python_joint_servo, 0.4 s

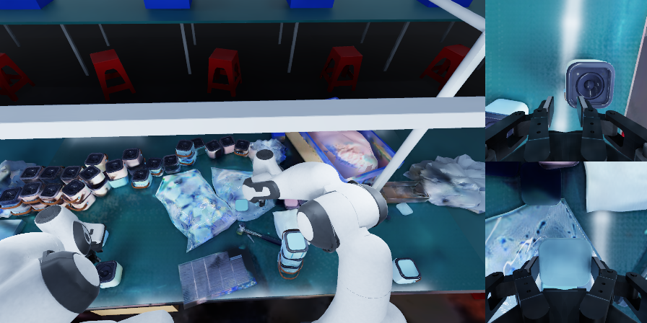R joints 13 28 5 -115 -6 142 67, 581 -119 84, 1 -2 -100, -100 0 -1, 62. L joints 16 -9 24 -155 7 147 73, 313 555 142, 0 0 -100, -99 -11 0, 30. Camera -61 11 1114, 65 -4 -76, -5 -100 1
right.servo_j([0.218, 0.487, 0.092, -2.001, -0.098, 2.487, 1.164])
right.gripper.move(0.062)
left.servo_j([0.277, -0.151, 0.426, -2.704, 0.118, 2.562, 1.272])
left.gripper.move(0.030)

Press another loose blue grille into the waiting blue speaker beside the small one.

right.servo_j([0.206, 0.468, 0.103, -2.011, -0.079, 2.473, 1.139])
right.gripper.move(0.041)
